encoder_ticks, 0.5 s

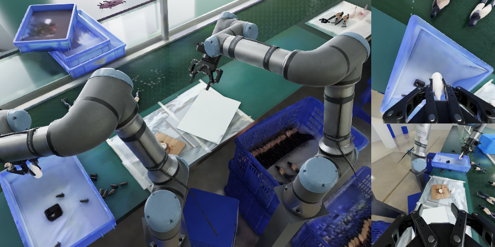R joints -64 -111 -83 -91 133 -112, 495 23 267, -47 53 -71, 74 67 0, 80. L joints -23 -113 -92 -80 93 12, 327 738 121, -15 -21 -97, 81 -58 0, 28. Camera -396 299 1096, 64 -16 -76, -24 -97 0
1324,783,1106,1011,3560,777,80,1782,767,999,1140,3109,2181,28

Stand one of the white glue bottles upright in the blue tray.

1324,783,1106,1011,3560,777,80,1803,728,1041,1137,3107,2173,0
